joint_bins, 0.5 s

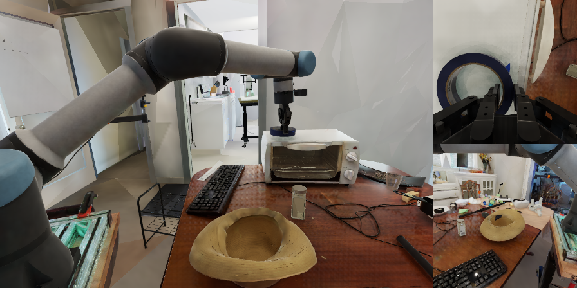R joints -159 -32 36 -95 -94 38, 760 415 249, 5 -5 -100, -29 -96 3, 19. Camera 269 -379 455, 23 93 -28, 97 -25 -5

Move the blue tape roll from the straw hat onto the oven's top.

128 128 130 126 128 128 1
